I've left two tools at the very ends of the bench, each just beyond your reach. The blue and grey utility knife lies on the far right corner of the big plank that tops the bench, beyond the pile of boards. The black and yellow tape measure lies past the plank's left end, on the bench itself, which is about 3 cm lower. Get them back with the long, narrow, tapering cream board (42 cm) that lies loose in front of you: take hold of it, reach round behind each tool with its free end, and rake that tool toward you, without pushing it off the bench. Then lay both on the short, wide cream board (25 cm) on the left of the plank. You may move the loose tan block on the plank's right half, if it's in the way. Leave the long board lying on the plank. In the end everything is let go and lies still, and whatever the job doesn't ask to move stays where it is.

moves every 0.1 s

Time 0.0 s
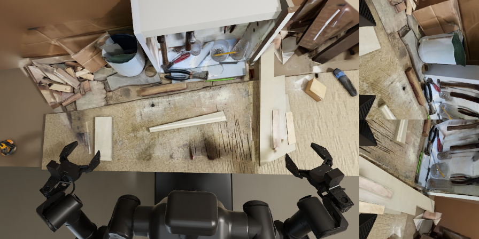C583 R604739245469559575592500538108e589753148 L381743249530558575593501463108e393747140

R502500503e500501502
R509502510502503502500e501503507
R519503520503505504500e501505514
R527506530504507505500e503507522
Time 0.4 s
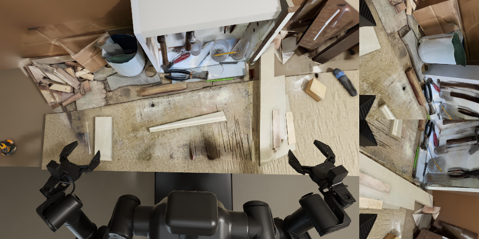C583 R608740249471556577594502534108e589754150 L381743249530558575593501463108e393747140

R534509540505510506500e504508530
R537514548505511507500e503509535
R539519554503511508500e504507541
R539524559502512508500e505505546
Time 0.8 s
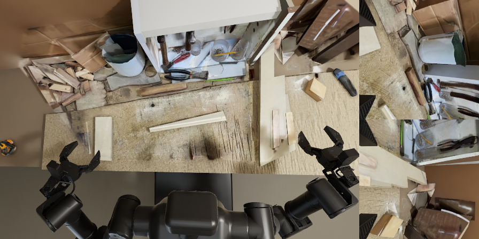C583 R627747269481549585598509516108e591757166 L381743249530558575593501463108e393747140

R538529563500513507500e505502548
R533533565498512506500e505499550
R530534565496512505500e505494551
R527535562494512503500e505491550
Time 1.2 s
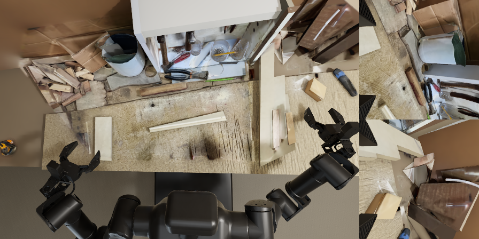C583 R642762294495552585599516496108e593756184 L381743249530558575593501463108e393747140

R523533557492511501500e504488548
R520531551491510499500e504485545
R520527543491510497500e503483541
R518523535491510495500e503483536
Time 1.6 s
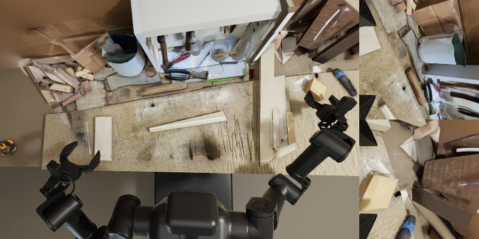C583 R651774310508562578597513480108e595751200 L381743249530558575593501463108e393747140

R517518528491509495500e503482531
R515512521492507495500e503483527
R515508515494506495500e502485521
R512505510495504496500e501489515
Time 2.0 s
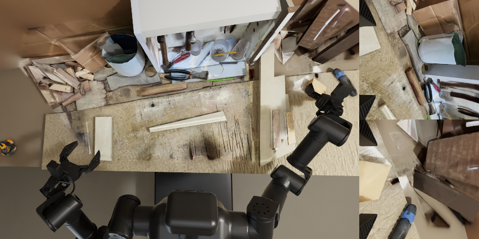C583 R658781319522570568594502467108e596745211 L381743249530558575593501463108e393747140

R507502505497502498500e501492509
R504499502e501497504
hold
hold
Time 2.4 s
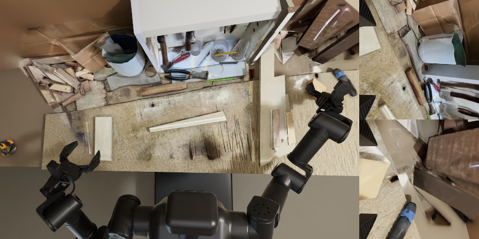C583 R659781320523571567594501466108e596743212 L381743249530558575593501463108e393747140

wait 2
R501505500
R501511500
R499517500
R498520499499501500500
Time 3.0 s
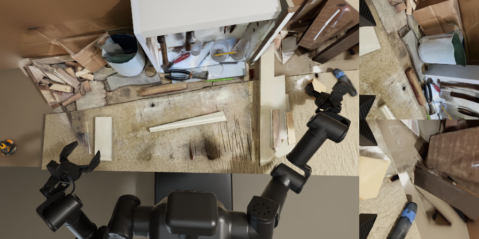C583 R660784320524570567594500466108e595744212 L381743249530558575593501463108e393747140

R499519499
R499518499
R499518498
R499518498
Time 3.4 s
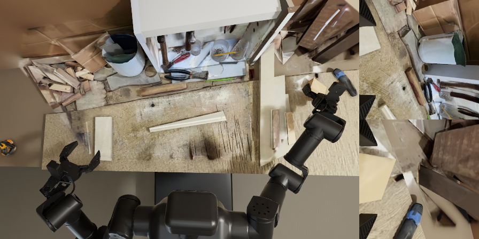C583 R660790320525570567594500465108e594746212 L381743249530558575593501463108e393747140

R499514498
R499511498
R499509499
R499508499500501500460
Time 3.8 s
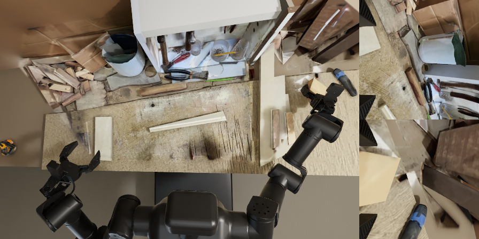C583 R660794320525570566594500465106e593746212 L381743249530558575593501463108e393747140

R499505499500501500460
R499503499500500501460
R499501499500500500460
R499502499499500500460
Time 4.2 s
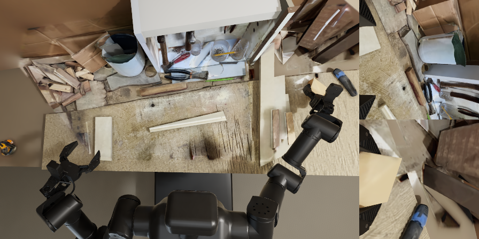C583 R660794320525570566594500465078e593747212 L381743249530558575593501463108e393747140

R500501499499500500460
R500501499500500501460
R500495499
R500489500
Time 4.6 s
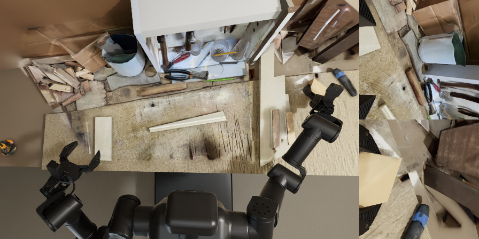C583 R660794319525571566593500465078e593746212 L381743249530558575593501463108e393747140

R500483501
R501479503
R501478504
R501479503
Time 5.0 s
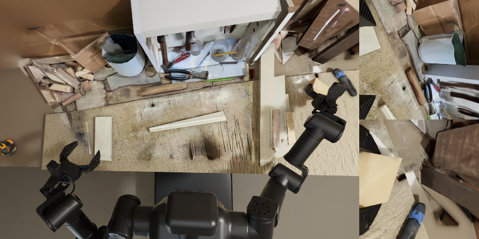C583 R659789319525572565593500464078e594745212 L381743249530558575593501463108e393747140

R501479503
R501479503
R501484503
R501490503
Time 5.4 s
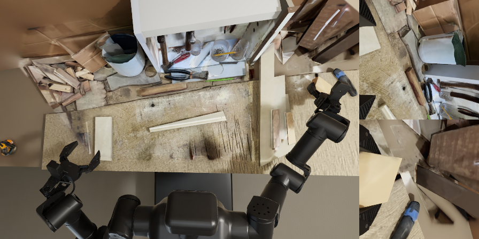C583 R660784319525571566593500464078e595744213 L381743249530558575593501463108e393747140

R500495503
R500495503
R500495503
R500497502
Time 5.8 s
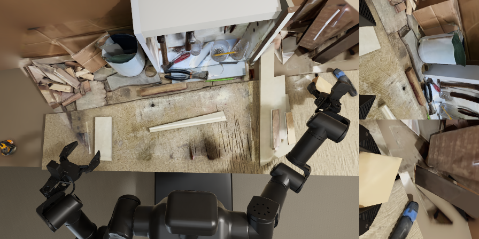C583 R660783320525571566594500465078e595744213 L381743249530558575593501463108e393747140

R500498501
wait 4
R504501494e500502497
R514506476500503501490e501508487
R529513449500507502490e502515473
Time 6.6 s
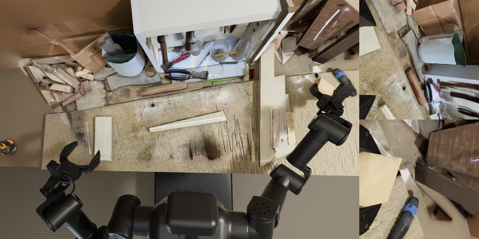C583 R663783315526570567593501463078e595746209 L381743249530558575593501463108e393747140

R541517424499510503490e502520461
R551513405499512502490e503520453
R554505396499513500490e503517449
R550499397498513498490e502513451
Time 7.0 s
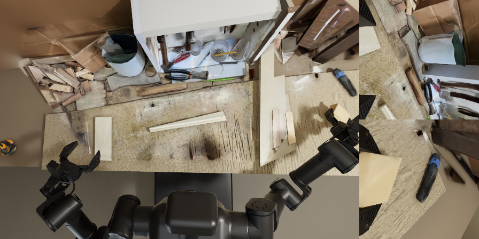C583 R681785279534571562586503450078e596752193 L381743249530558575593501463108e393747140

R539495412498511497490e501509459
R524495442499508498490e500505473
R510500473499504500490e500502487
R502502492
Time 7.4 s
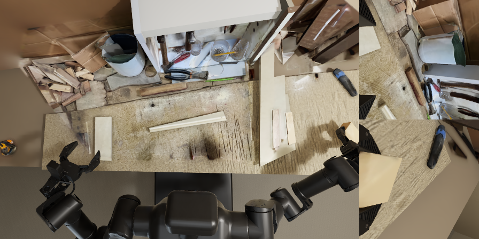C583 R689783260541570558582501442078e596754183 L381743249530558575593501463108e393747140

R500502497
R500502497
R500503498
R500502498
R500502498
R500501498
hold
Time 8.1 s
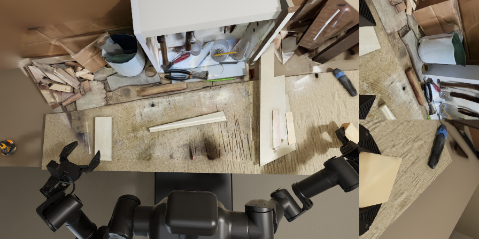C583 R689783260541571558581501442078e596754183 L381743249530558575593501463108e393747140

hold
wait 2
R500507500
R500513501
R500517500
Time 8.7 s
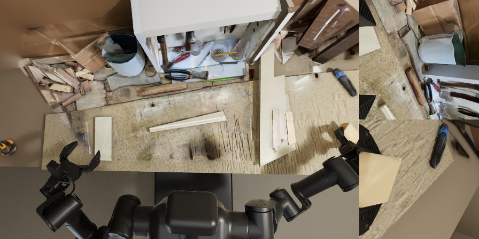C583 R690786260541571558581500442078e595755183 L381743249530558575593501463108e393747140

R500516500
R500516500
R500516501
R500514501
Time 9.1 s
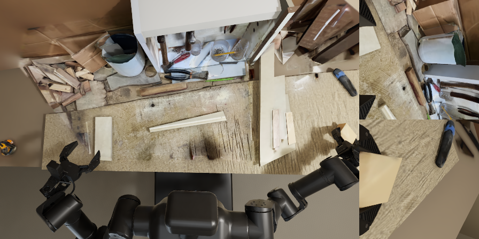C583 R690792260541571558581500442078e593756183 L381743249530558575593501463108e393747140

R500511501
R499508501
R499504501500500500531
R500502501500500500531
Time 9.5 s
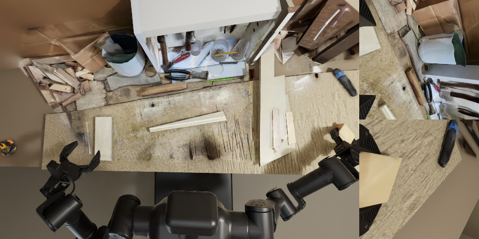C583 R690794260541571558581500442086e592757183 L381743249530558575593501463108e393747140

R500501501500500500528
R500501501500500500515
R499501501500500500504
hold
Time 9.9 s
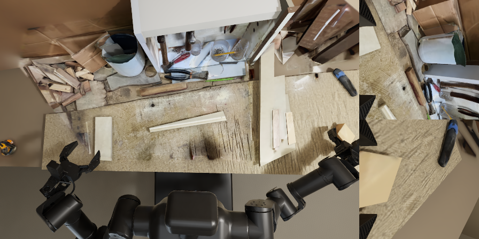C583 R690795260541571557581500442108e592757183 L381743249530558575593501463108e393747140

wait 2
R500495500
R500489500
R501483501
R501482501
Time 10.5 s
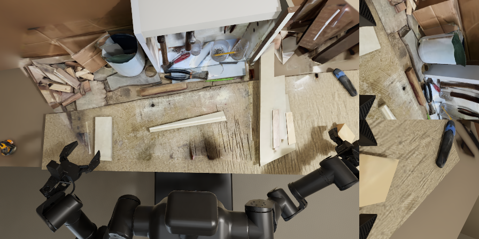C583 R689791260541571557581501442108e593756183 L381743249530558575593501463108e393747140

R501482500
R501482500
R501482500
R501483500
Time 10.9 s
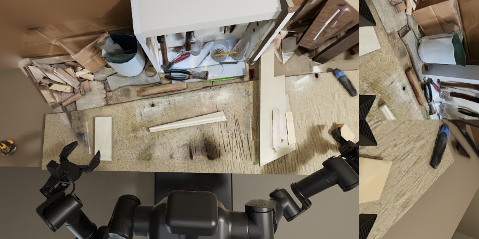C583 R689785260540571557581501442108e596755183 L381743249530558575593501463108e393747140

R501489500
R501489500
R500487500
R502482501
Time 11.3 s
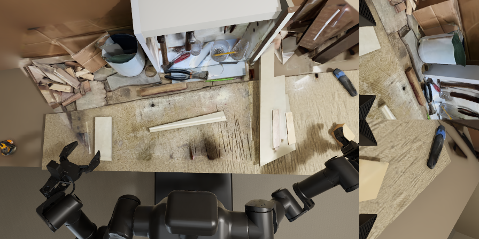C583 R689781260540571557581501442108e597753183 L381743249530558575593501463108e393747140

R502482501
R501482500
R500482500
R501482501e504496505
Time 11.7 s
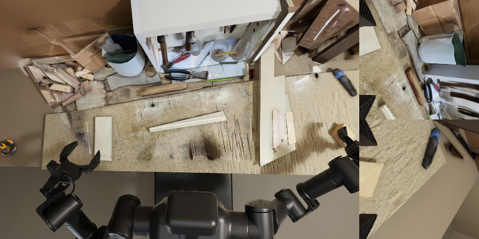C583 R689774259541571557581500442108e600751184 L381743249530558575593501463108e393747140

R501483501e504495506
R500489502
R501495501
hold
